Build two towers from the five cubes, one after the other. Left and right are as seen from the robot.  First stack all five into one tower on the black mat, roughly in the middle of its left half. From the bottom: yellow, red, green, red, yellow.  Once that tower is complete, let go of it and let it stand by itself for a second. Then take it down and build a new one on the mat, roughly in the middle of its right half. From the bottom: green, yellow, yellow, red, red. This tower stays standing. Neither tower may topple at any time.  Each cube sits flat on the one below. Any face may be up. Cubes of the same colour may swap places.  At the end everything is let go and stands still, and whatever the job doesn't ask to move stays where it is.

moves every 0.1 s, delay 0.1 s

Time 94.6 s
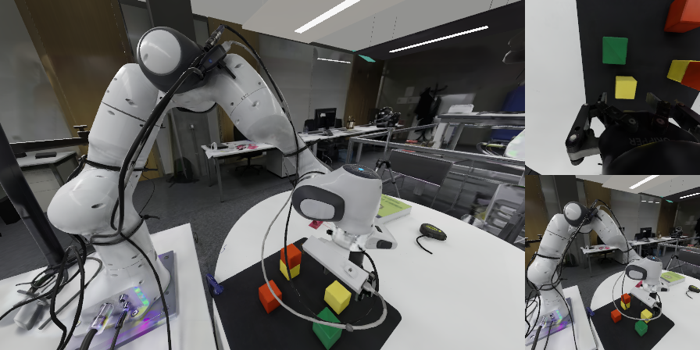C521 R548620331502600500444501583087e456485358

R497500500
R498500500
hold
hold
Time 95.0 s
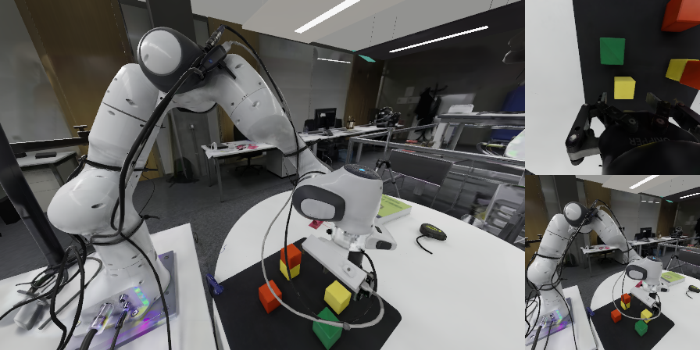C521 R548620331500600501445500584087e456485358

hold
R500499498
hold
hold
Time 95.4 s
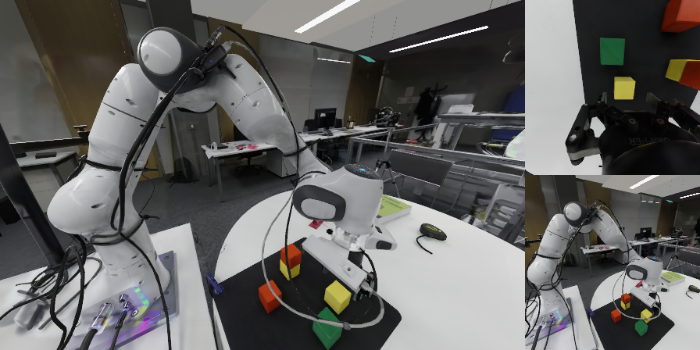C521 R547620331500600500445500584087e456485358

hold
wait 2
R500508500
R501516500
R502528501
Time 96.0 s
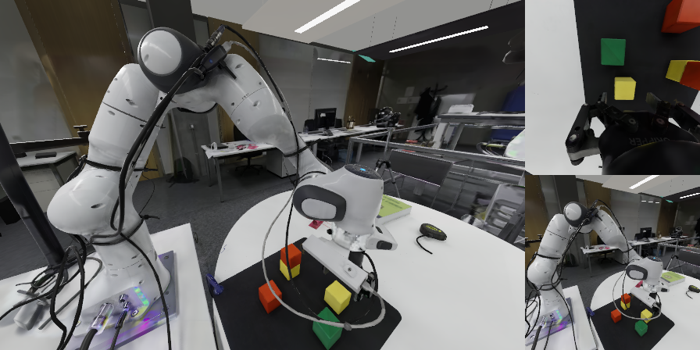C521 R547621331500600500445500584087e456486358

R503537501
R505535500500500499492
R507531500500500497492
R509520500501500496480
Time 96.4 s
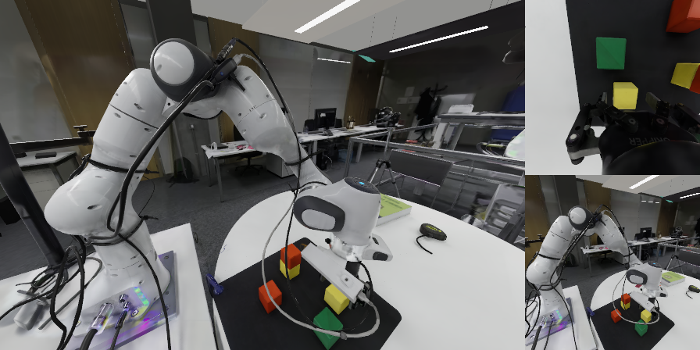C521 R546629331496600499445499584082e460490358

R509511501501500496487
R508504501501500496478
R508500501501500496488
R507499502502500496473
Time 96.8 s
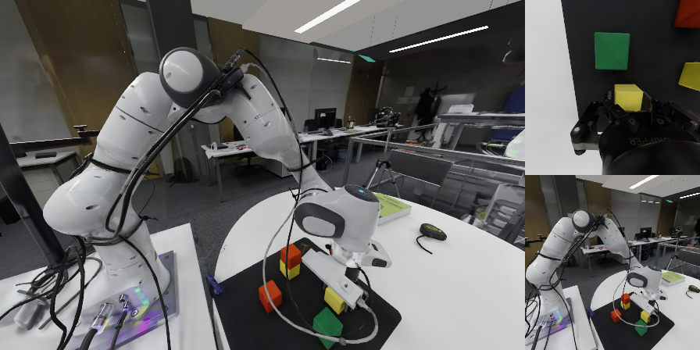C521 R546633331496600499446499584060e462492358

R506499501502500496483
R504499501501499497460
R503499501501499497460
R503487501501499497460
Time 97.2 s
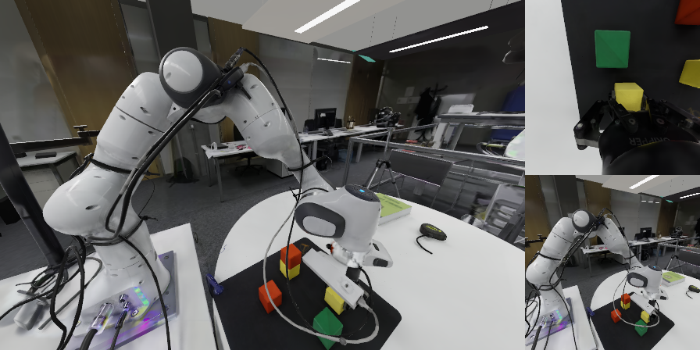C521 R547632331497600499446499584050e462492358

R503475500501499497460
R500454498501499497490
R496436496
R483428487
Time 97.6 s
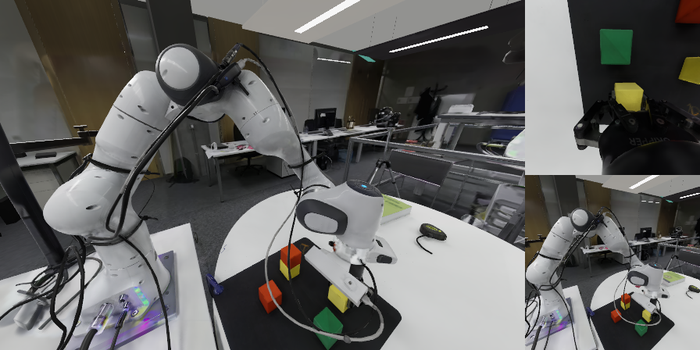C521 R550627330499600499446500584050e460490358

R470427480
R459452473
R455476473
R456495477502501502490
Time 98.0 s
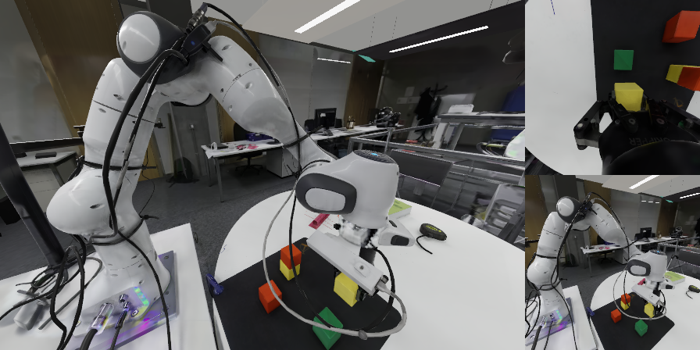C521 R547610322501600499446501584050e452481354

R462504481
R474503488
R482505492
R487506495500497498490
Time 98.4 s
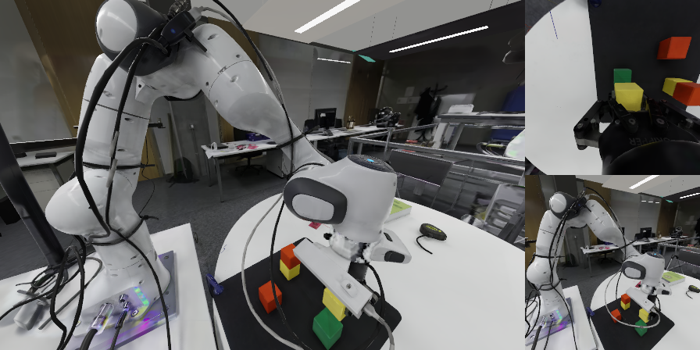C521 R538611316498600500448499586050e449478351

R489507496500497497490
R490508496500498497490
R491508497500498498490
R493508498
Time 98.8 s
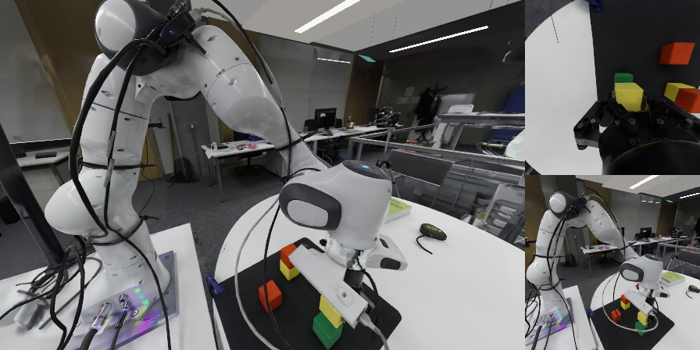C521 R535613313498600499448499585050e449478350

R494509499501498498490
R495510498501498497490
R496509499501499497490
R497507500
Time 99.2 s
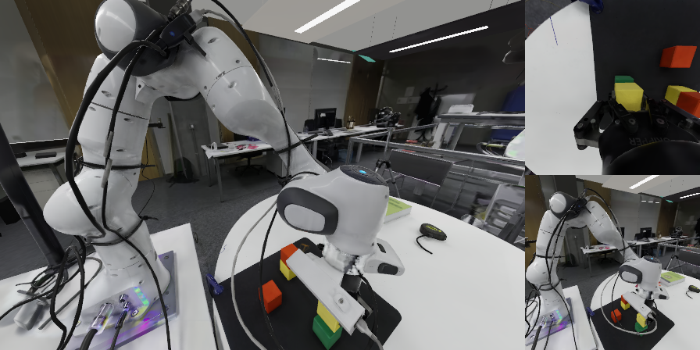C521 R534615312497600499448499585050e449478350

R498504501
R499503502501499497490
R499502502501499497490
R498502502
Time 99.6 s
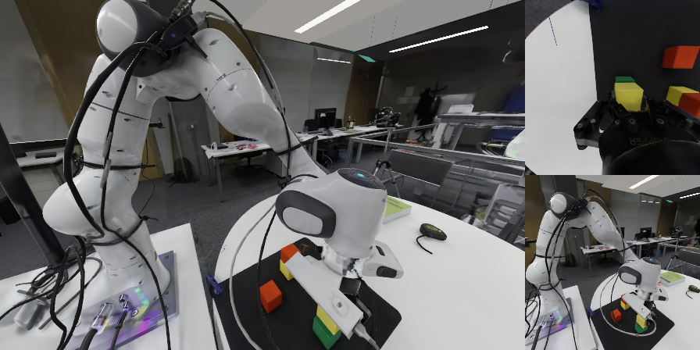C521 R534616312498600499448500585050e450478350

R498501501
R498499501
R499498501
R499498501
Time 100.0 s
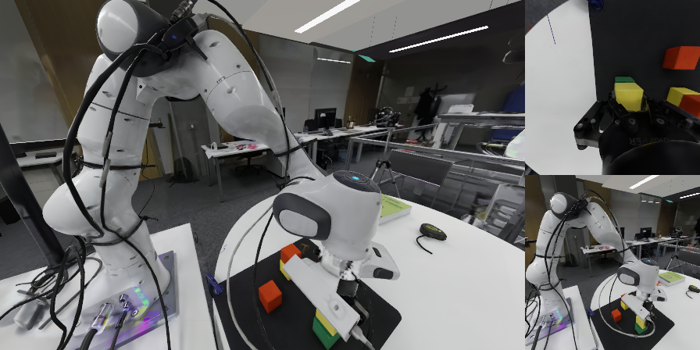C521 R534617312500600500447500585050e450478350

R500497501
R500497502
R499498501
R499498501
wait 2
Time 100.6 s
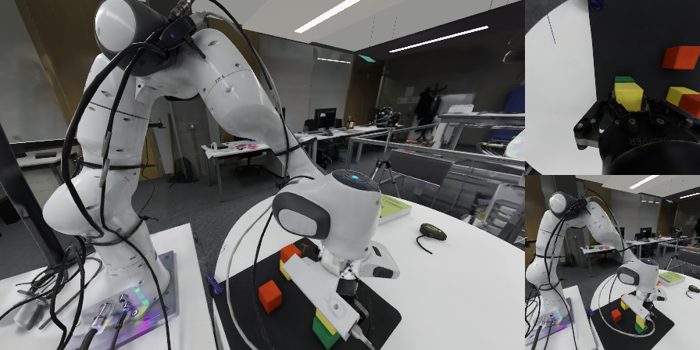C521 R534616312500600500447500585050e449478350

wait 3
R500505500
R500509500
R500512500
R501514499
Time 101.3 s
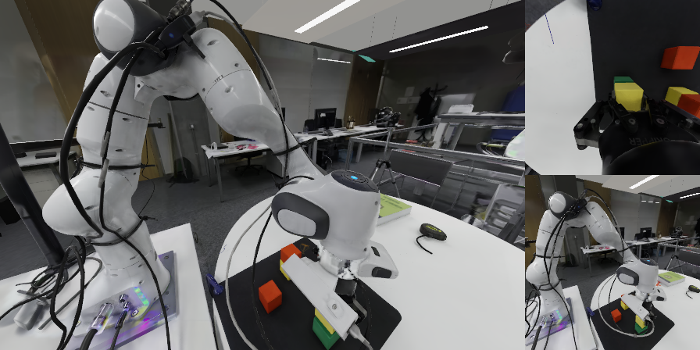C521 R533617313500600501447499585050e449478350

R502513497499501500518
R503511496498501501518
R503509496498501501537
R504507496498500500531
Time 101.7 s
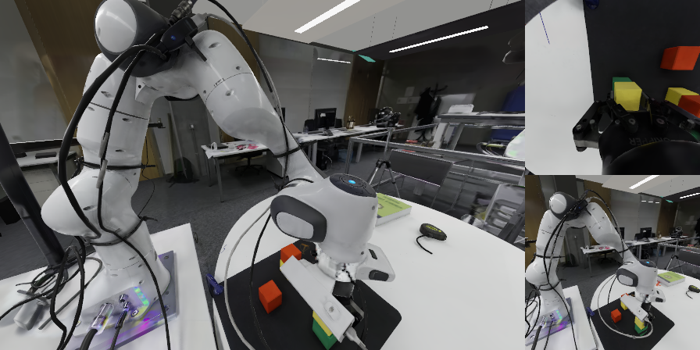C521 R532618314500600502447499585060e450478349

R504493497498500500522
R504480498498500500512
R500459507
R495441517
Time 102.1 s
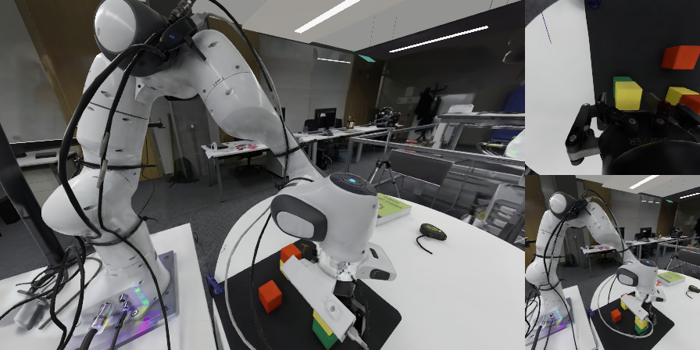C521 R533617313501600501447500585087e448477349

R486444531
R478454541501502502500
R472468544501502503500
R474481533500502503500
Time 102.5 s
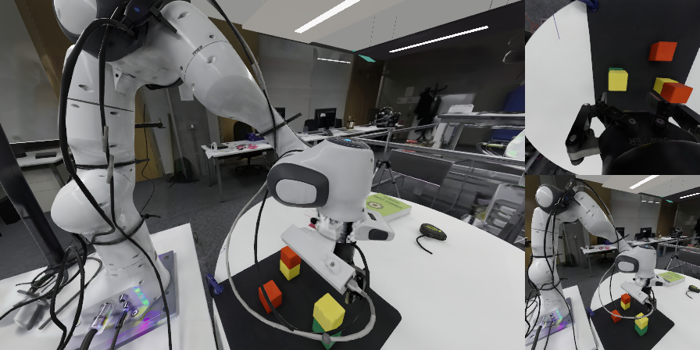C521 R534602321503600500446501584087e438471348

R474492532500502503500
R474499533499502503500
R473502538498502503500
R479502531498502502500
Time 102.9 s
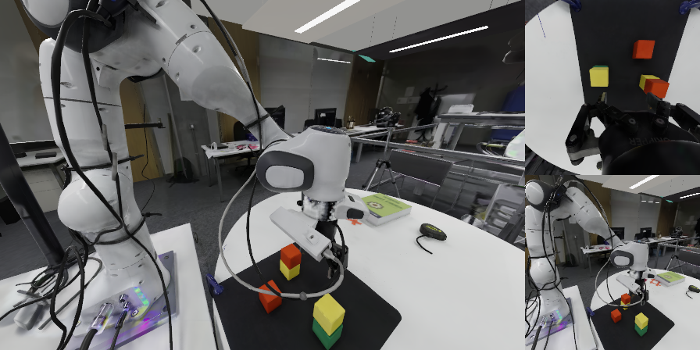C521 R528599333501600502446499584087e430467346

R480504533498502501500
R482506533
R482507533
R484507531
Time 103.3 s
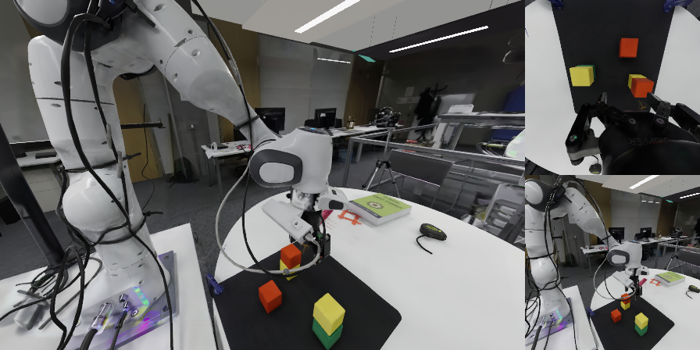C521 R523601344500600502447499585087e427466346

R488505520
R491506514
R492507510
R493508509
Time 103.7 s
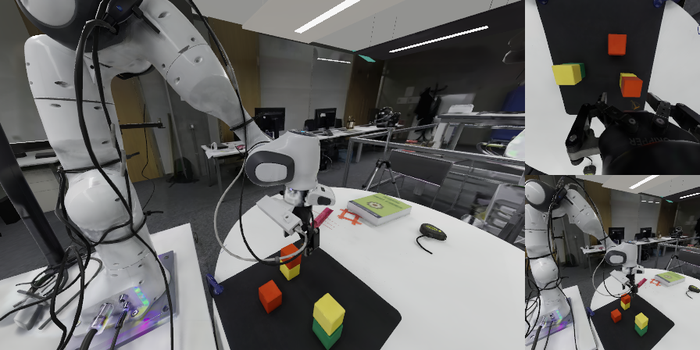C521 R520603351500600502447499585087e426466347

R493508509
R494508509
R495508508
R496508508
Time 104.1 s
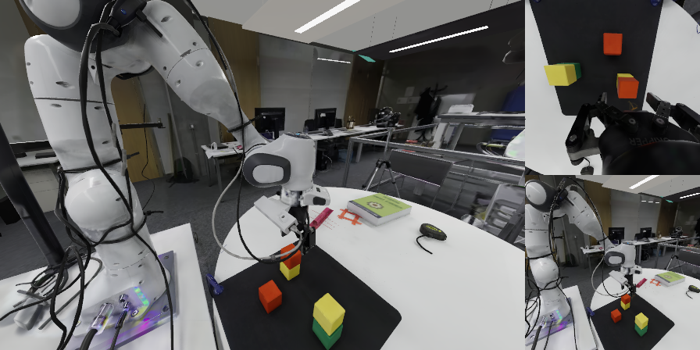C521 R518605354500600501446499584087e426466348

R497509507498502500500
R498509506498503500500
R499508504498503501500
R500507502498503501500
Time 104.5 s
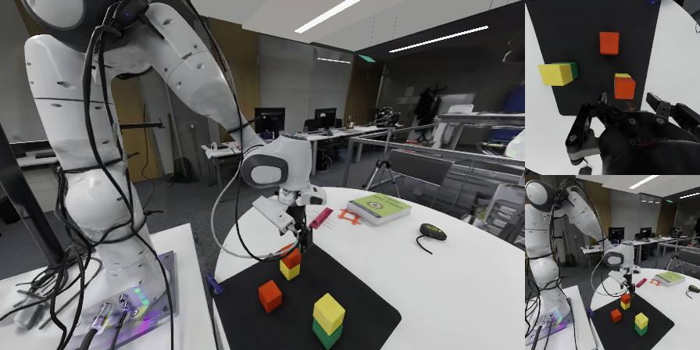C521 R517606356500600501446499584087e426466348

R500506501498503501500
R501505501498503500500
R501505501
R501505501
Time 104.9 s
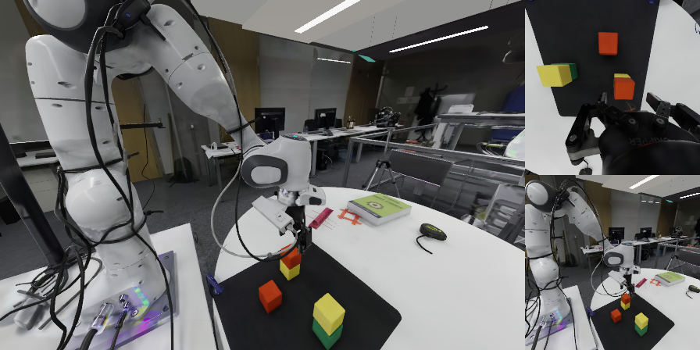C521 R517606356500600501447499585087e426466349

R501504500
R502502498
R502500497
R502498498
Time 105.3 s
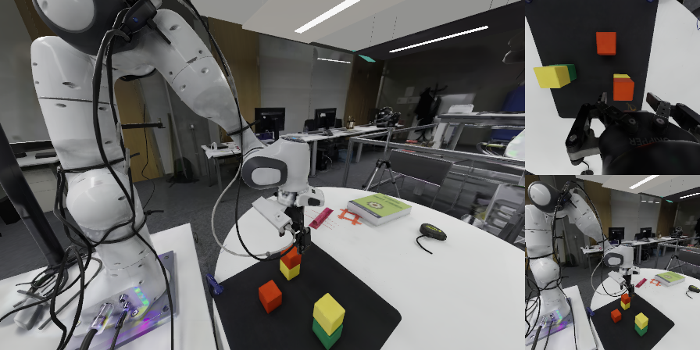C521 R517608357500600500448500586087e427467350

R502498499
R501498500
hold
hold
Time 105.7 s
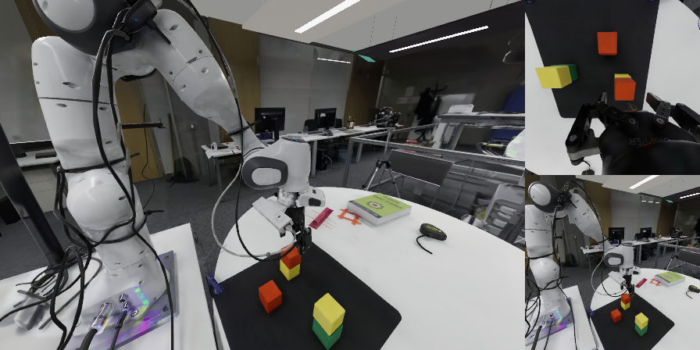C521 R517608356500600500449501586087e428467351

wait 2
R501507501500499501500
R503515502
R503527502
R503538502
R503538501500498500492
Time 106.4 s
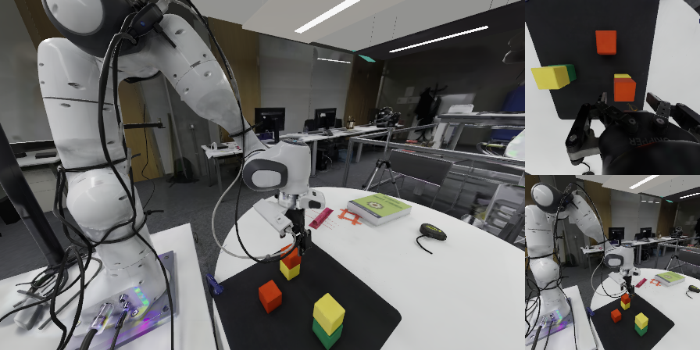C521 R517610357500600500449500586087e430468353

R503533498500498500492
R504522498500498500480
R504513498501498500487
R504506499501498500478
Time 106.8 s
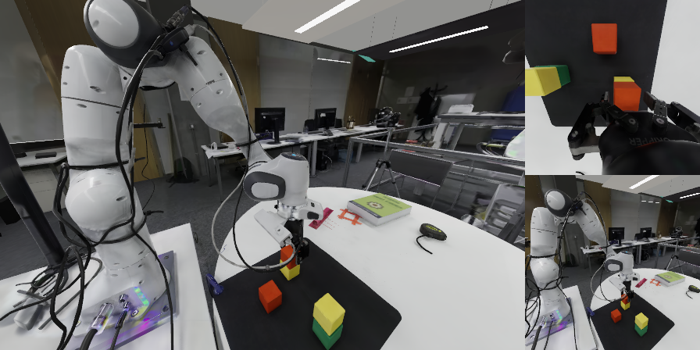C521 R517619357499600499449501586072e435471358

R503502500502499500488
R503501501502499500473
R502501501502499500483
R501500500501499500460
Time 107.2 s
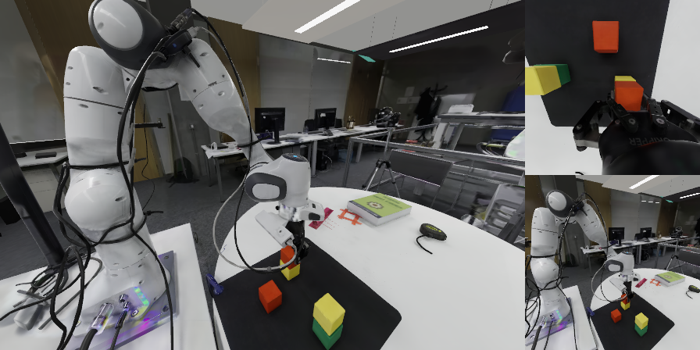C521 R518619357500600499448501586052e436472359

R500500500501499500460
R501490502501499500460
R503479503501499500460
R514466510
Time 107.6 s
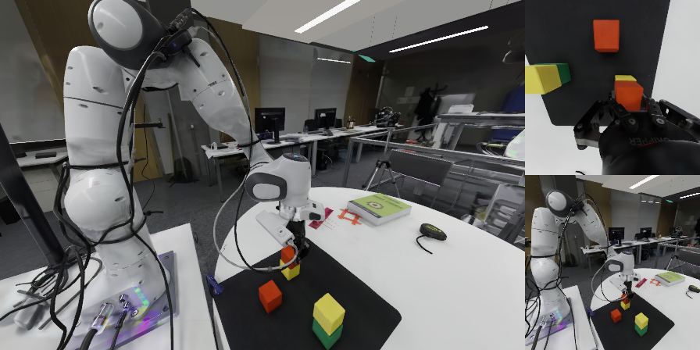C521 R519619357500600499448501585051e436472358

R522455516
R528468522
R531486524
R524501519
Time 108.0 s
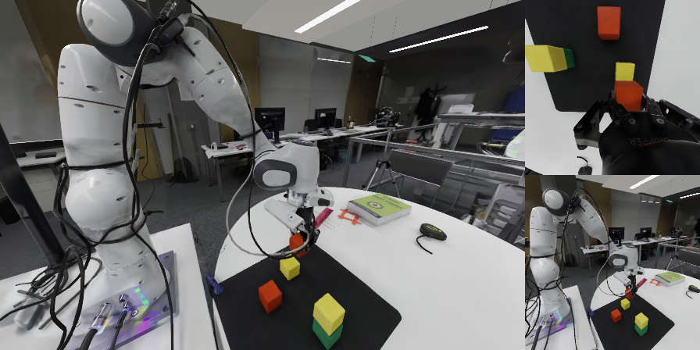C521 R527610362502600501447500585051e435471358

R516523514499502503490
R510535509499502503490
R507540505499502503490
R508537502
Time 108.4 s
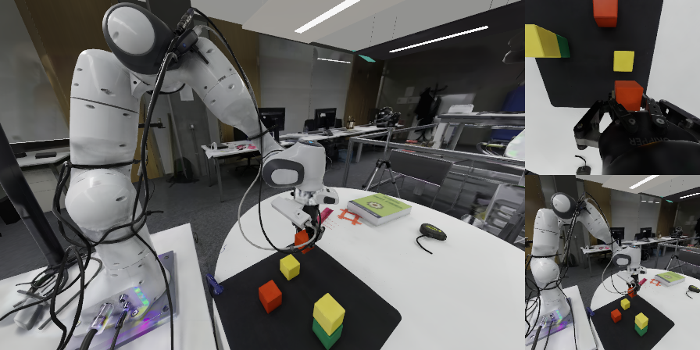C521 R531614366501600500448500585051e439474362

R508525500
R508520500
R507515501
R505514501
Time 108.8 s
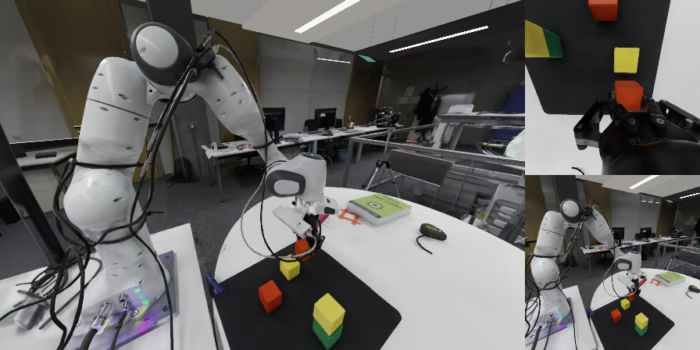C521 R532622366499600498448501586051e444479366

R504513501
R504512501
R504512501
R504511501
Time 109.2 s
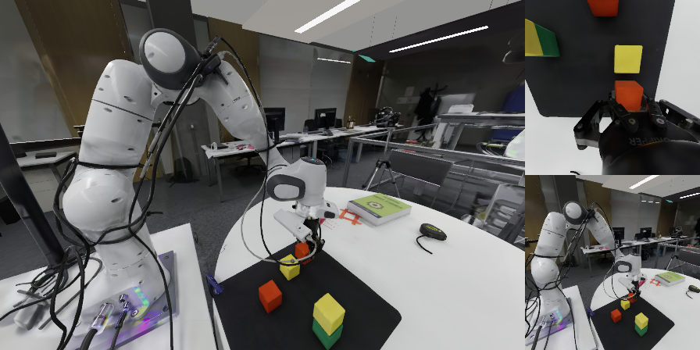C521 R532625366499600499448501586051e447481367

R504511501
R504508501
R504506501
R504503501
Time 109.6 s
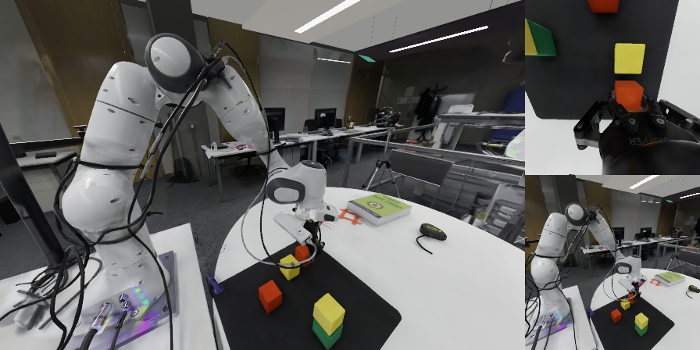C521 R532628366499600499448501586051e448483368

R503502501
R503501501
R503501501
R502501501
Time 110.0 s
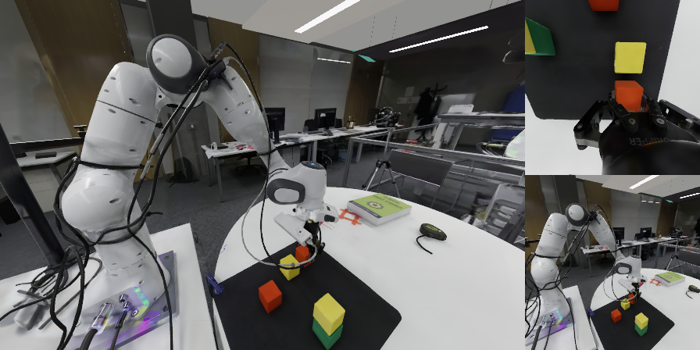C521 R533628366499600499448501586051e449483368

hold
hold
hold
hold
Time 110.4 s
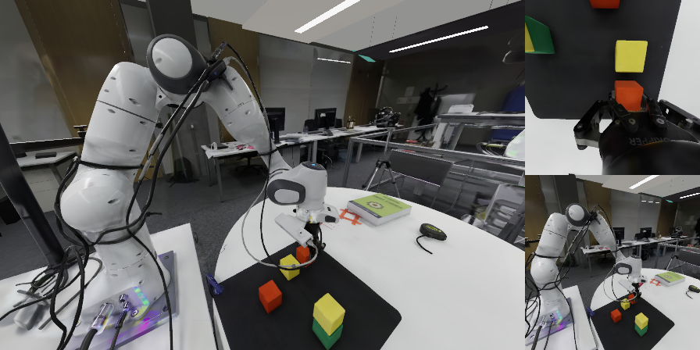C521 R533629366500600500448500585051e449483368

hold
R501504500
R502509500
R502511500
R502512499
R502509499500500500518
R502506500500500500518
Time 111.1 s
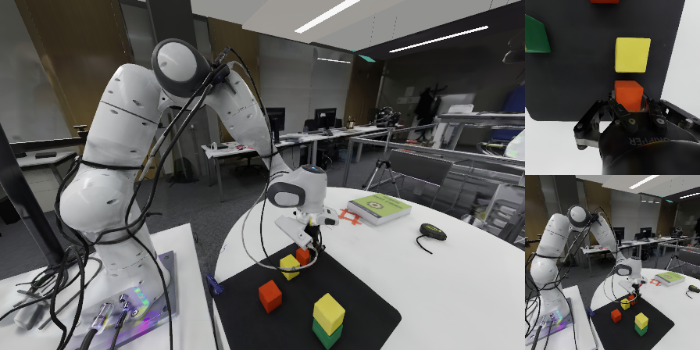C521 R533631367500600500448500585051e451485368

R501502500500500500537
R500501500500500500531
R499490499500500500522
R498478499500500500512
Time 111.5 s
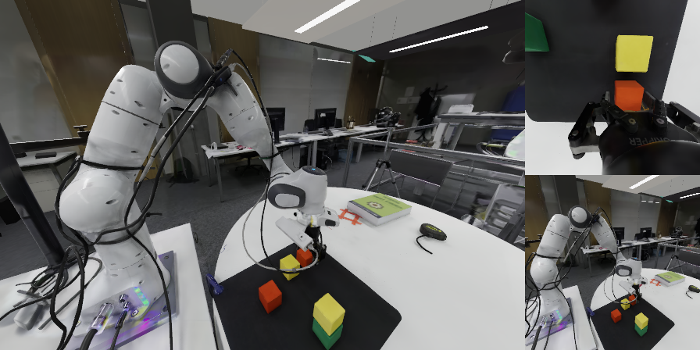C521 R534632367500600500448500585079e451485368

R491461494
R482446490
R466450484
R454460482500501503500
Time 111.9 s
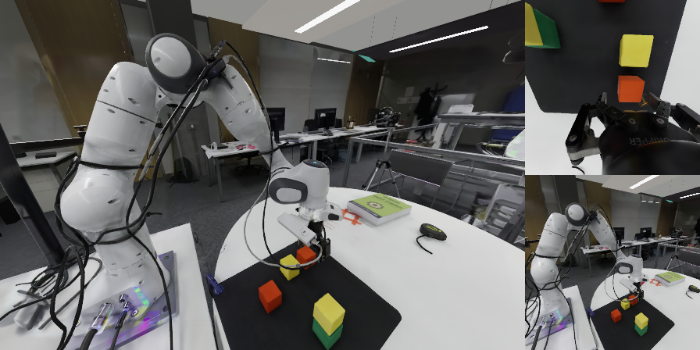C521 R536625365503600500447501585087e448482367

R449474482500501504500
R451483484500501504500
R461489489499501504500
R468495492499502503500
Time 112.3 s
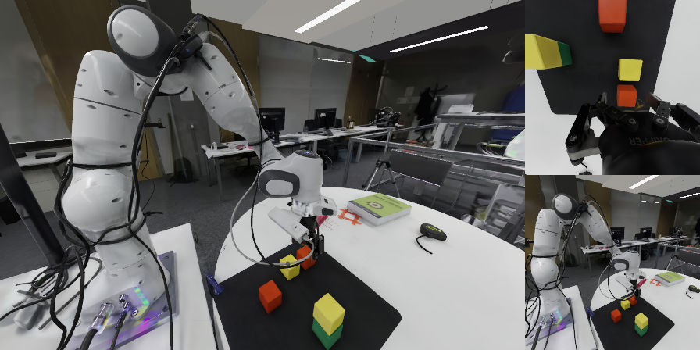C521 R528618360502600501447500585087e440475361

R473499494
R476502494
R479502494
R481502495
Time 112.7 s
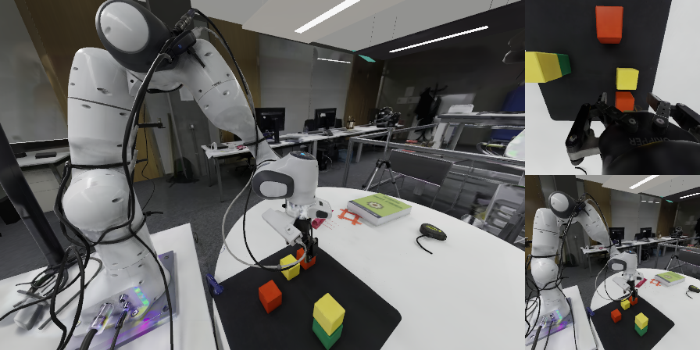C521 R523618358500600501447499585087e438473359

R482502495
R482502496
R483501496
R486499498
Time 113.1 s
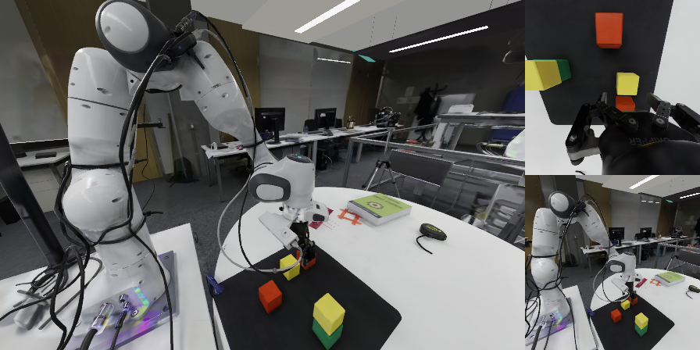C521 R520620357500600500448500585087e438473359

R488497499
R489496500
R490496501
R490496501
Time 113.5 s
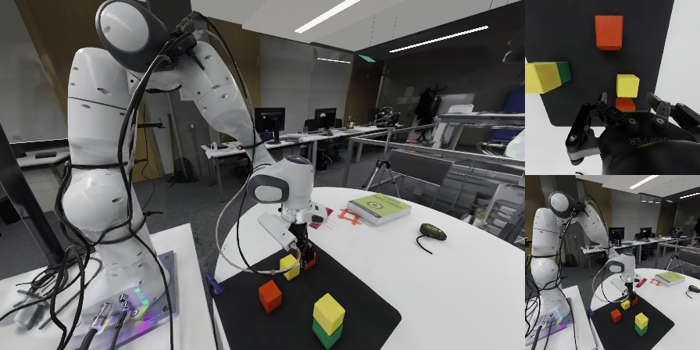C521 R519621356500600500448500585087e438473359

R491496501
R493496500
R496497500
R498498499
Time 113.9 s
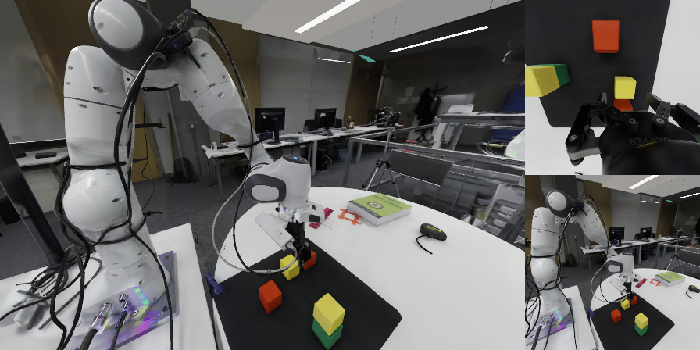C521 R517620357499600501448499585087e437472358

hold
hold
R501502499
R501502499
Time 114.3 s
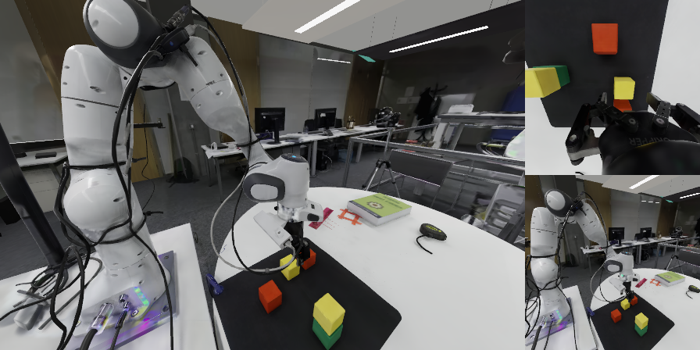C521 R517619357499600500448499586087e436472358

R501502499
R501502499
R501502499
R501502499
R501502499
R502510500
R503518501
R503530502
R503539503
R503537502501500500492
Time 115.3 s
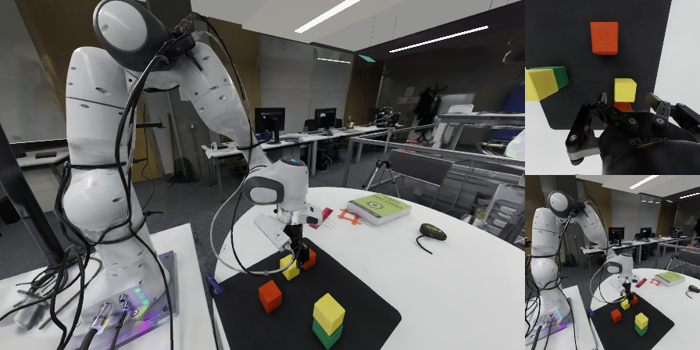C521 R516623357500600499449501586087e438473360

R505532501501500500492
R507521501502499500480
R508512503502499500487
R508505504503499500478
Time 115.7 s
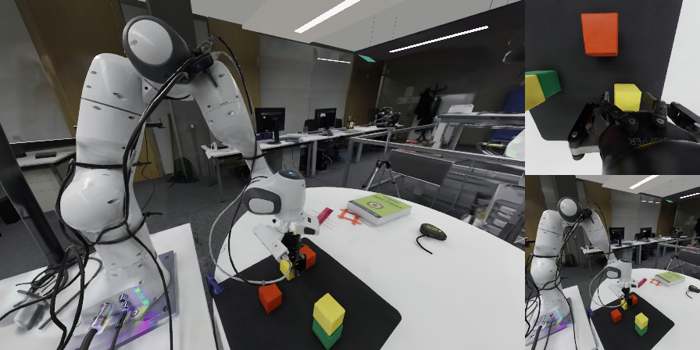C521 R515632356499600498449502586072e444478363

R507502504503499500488
R506501504503499500473
R505501504503499500483
R504501503502499500460
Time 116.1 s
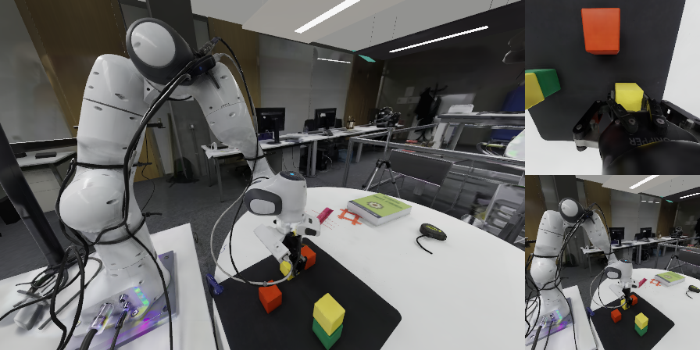C521 R516632356500600498449501586052e445478363

R502501503502500500460
R502489501501500501460
R501477499500500501460
R503459491
